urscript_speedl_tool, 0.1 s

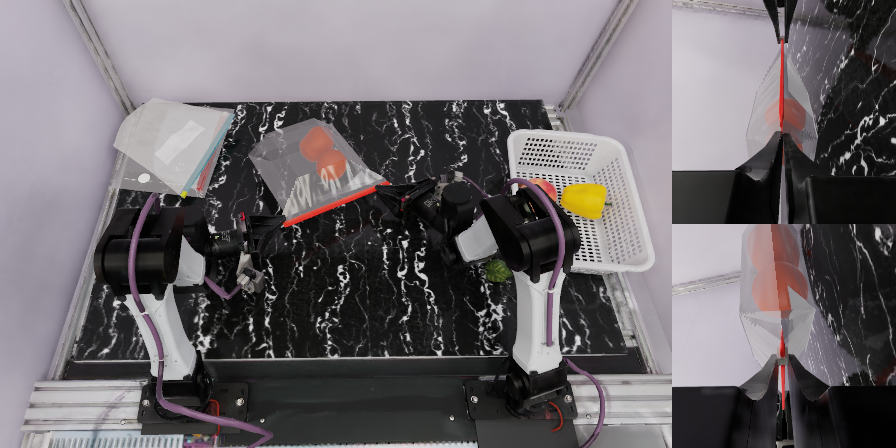R 107 869 607, -63 18 75, 3 98 -21, 7. L -116 852 512, 97 6 24, -2 99 -17, 2. Camera 941, 0 86 51, 100 0 0

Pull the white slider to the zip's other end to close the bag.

speedl(in_tool([-0.033, -0.003, -0.017, 0.04, 0.16, -0.02]), a=5) # right
rq_move(255) # right
speedl(in_tool([-0.005, 0.004, -0.033, -0.01, -0.14, 0.04]), a=5) # left
rq_move(255) # left
